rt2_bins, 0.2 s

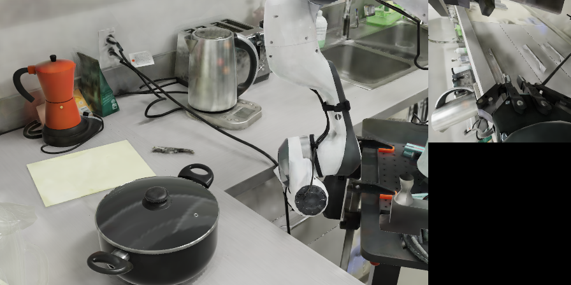R 342 -126 -77, 13 -87 -47, 5 48 -88, 24. Camera 276 1111 751, 21 -84 -50, -97 -24 0

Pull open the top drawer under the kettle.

0 128 128 128 128 128 127 186
